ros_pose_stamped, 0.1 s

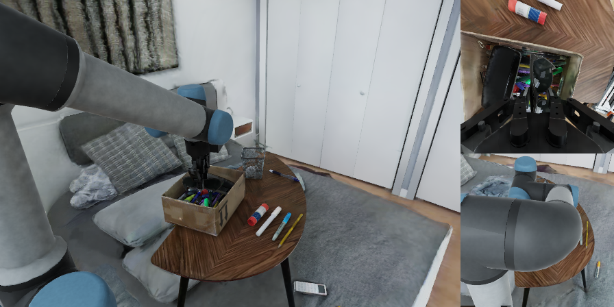R 463 149 143, 0 0 -100, -93 -37 0, 29. Camera -48 -365 599, 71 55 -45, 59 -81 -6
pose: {position: {x: 0.4627, y: 0.1495, z: 0.1427}, orientation: {x: 0.828, y: -0.561, z: 0.000, w: 0.001}}
gripper: {position: 0.0294}

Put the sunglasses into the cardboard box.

pose: {position: {x: 0.4599, y: 0.1516, z: 0.1426}, orientation: {x: 0.825, y: -0.565, z: -0.001, w: 0.004}}
gripper: {position: 0.0004}
